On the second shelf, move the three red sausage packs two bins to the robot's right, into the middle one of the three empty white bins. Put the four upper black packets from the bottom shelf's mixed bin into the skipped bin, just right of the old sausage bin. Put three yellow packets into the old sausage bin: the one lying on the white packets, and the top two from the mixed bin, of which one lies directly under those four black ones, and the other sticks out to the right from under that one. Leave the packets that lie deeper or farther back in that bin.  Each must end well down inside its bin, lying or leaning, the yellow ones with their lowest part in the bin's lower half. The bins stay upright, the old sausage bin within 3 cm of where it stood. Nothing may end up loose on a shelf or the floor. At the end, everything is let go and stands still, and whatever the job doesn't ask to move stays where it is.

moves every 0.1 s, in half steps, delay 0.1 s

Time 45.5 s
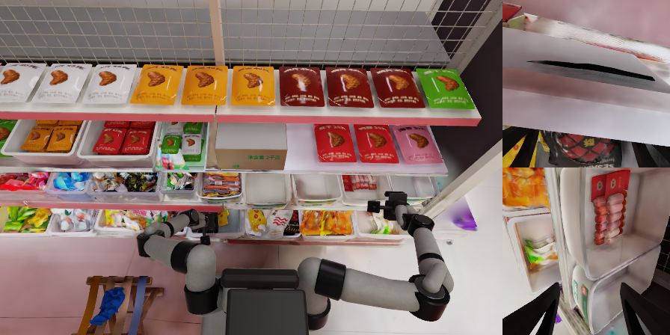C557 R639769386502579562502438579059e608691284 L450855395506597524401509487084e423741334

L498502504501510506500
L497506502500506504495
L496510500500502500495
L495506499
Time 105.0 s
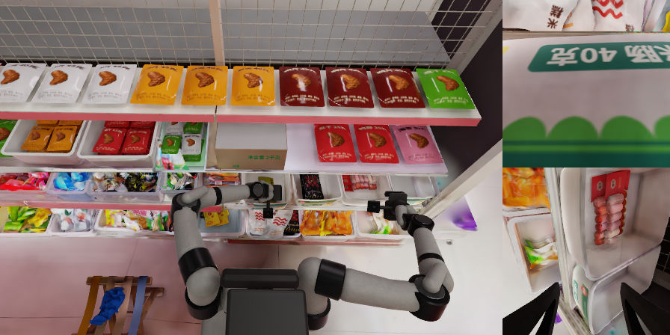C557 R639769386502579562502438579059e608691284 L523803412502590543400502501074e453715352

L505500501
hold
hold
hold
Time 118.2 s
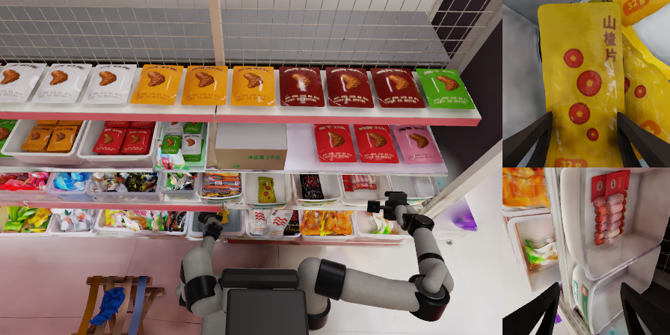C557 R638769386502579562502438579059e608691284 L453859413490573567583544465061e449792303

L494486518505540539500
L493482516507540538500
L494478518507542538500
L492478510507542538500
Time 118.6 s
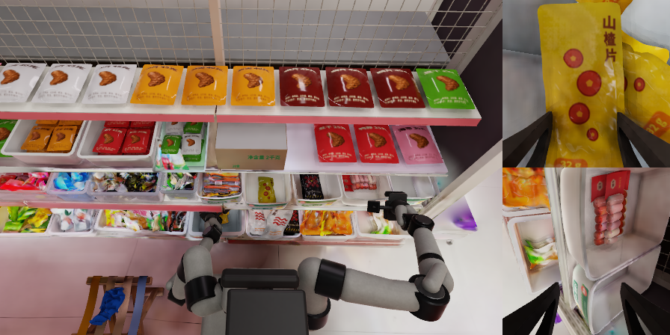C557 R638769386502579562502438579059e608691284 L454857415490569572559562449061e441788305

L490474506507542538500
L487470494506540536500
L488466484506540536500
L492464475507532526500
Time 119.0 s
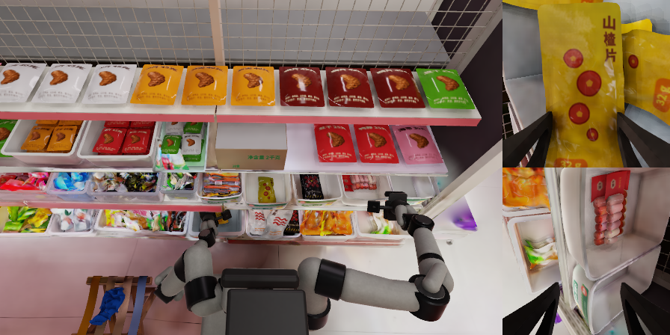C557 R638769386502579562502438579059e608691284 L453853414496564577520576438061e430780306

L491466466505522520500e448456487
L495468461506516513500e456460485
L495470461505510509500
L492468460503506505500
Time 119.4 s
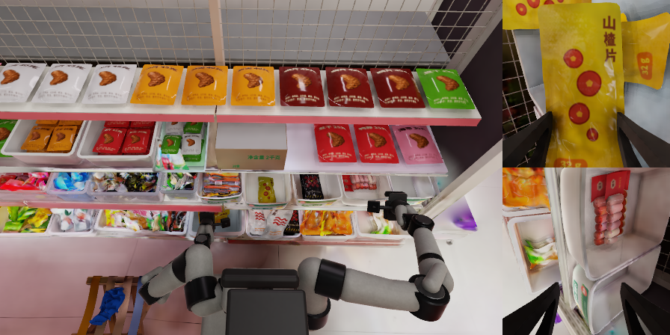C557 R638769386502579562502438579059e608691284 L452846407500561579502579439061e420772303

L499470456502506503500
L511466444498506501500
L517460439496508500500
L536446432491514496500
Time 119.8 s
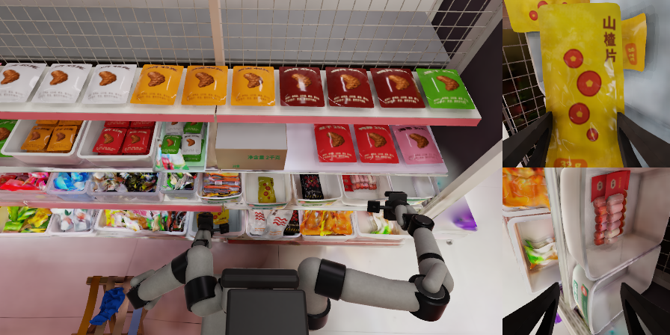C557 R638769386502579562502438579059e608691284 L454838398503560580498580440061e413764299

L545438428487516494500
L564426436482518490500
L574420444481518488500
L580408461483520487500e485404542
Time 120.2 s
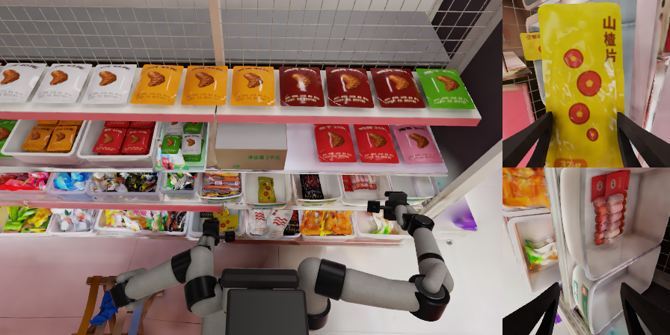C557 R638769386502579562502438579059e608691284 L466825383516568572497573432061e406750299

L582398477487520487500e497388560
L578380502494518487500
L583362525502518487500
L589366531503518486500
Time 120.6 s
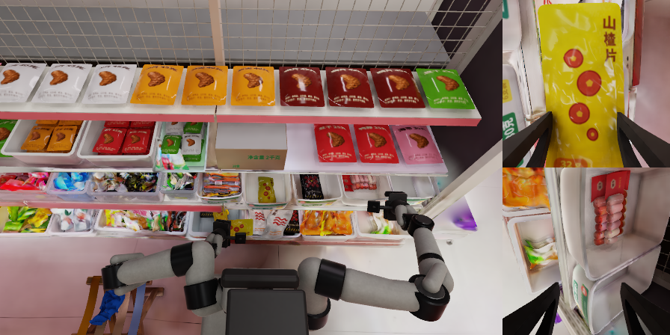C557 R638769386502579562502438579059e608691284 L483808375531575559495563423061e405731307

L593372530503518486500
L587380548507514489500
L584388559508508490500
L574414572505502492500
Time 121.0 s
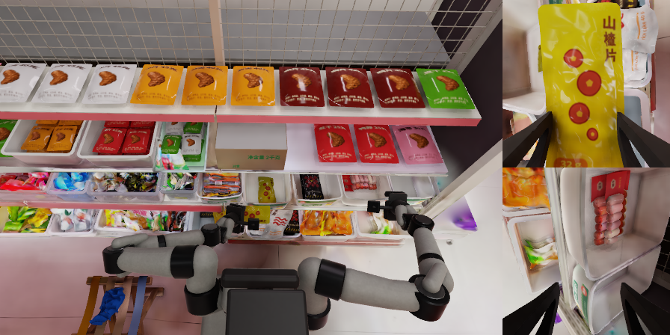C557 R638769386502579562502438579059e608691284 L499785382543571556493564424061e409720317

L569436575503498493500e544500576
L552470578500494500500e553502576
L547484574502494503500
L542512566495496508500
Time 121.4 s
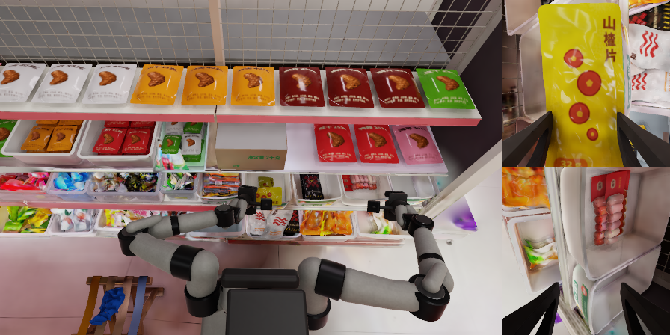C557 R638769386502579562502438579059e608691284 L511775397543570558497565424061e418721331

L534540557487496510500
L524548551483494510500
L521546546480496510500
L514540538478496506500
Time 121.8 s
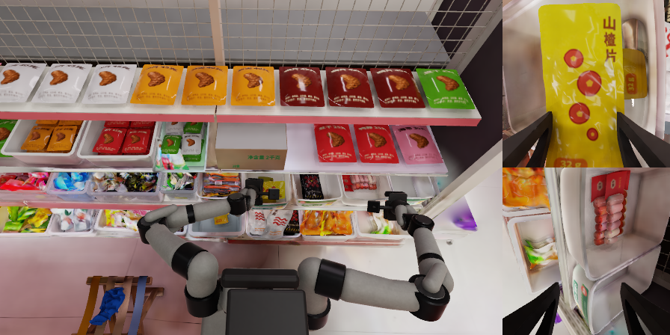C557 R638769386502579562502438579059e608691284 L515785407534579551496555417060e428726341

L509534534478496502500
L510532524475498497500
L509536515473498493500
L509538507472498491500
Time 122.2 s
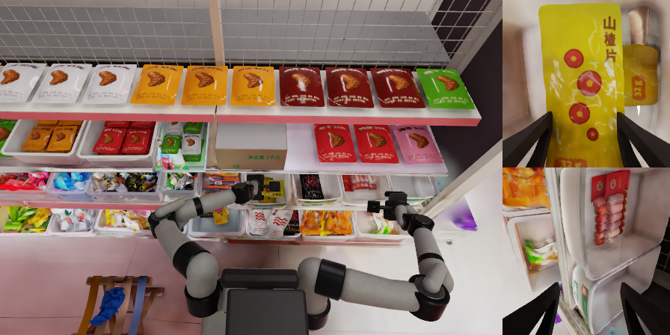C557 R638769386502579562502438579059e608691284 L515793413532587537498539408060e434729346

L509542499470500490500
L511536496474502488500
L514528496481502488500
L512514497490502492514
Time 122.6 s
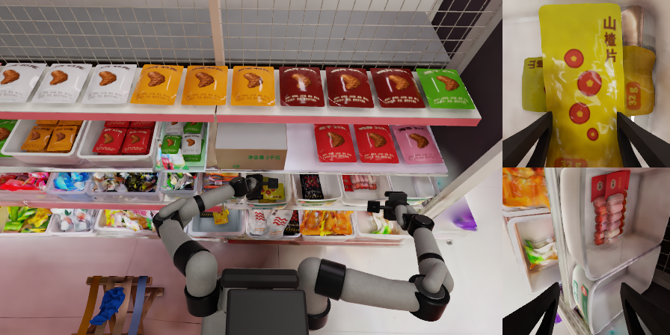C557 R638769386502579562502438579059e608691284 L516801413537591520500521402060e436732347

L509502499496500498512
L507494503499500498507
L505494504
L502496503
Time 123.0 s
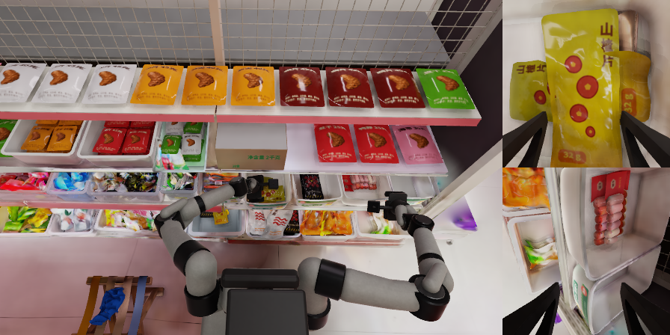C557 R638769386502579562502438579059e608691284 L517803412539591516500518402072e437734347

L500496504
L502496503
hold
hold
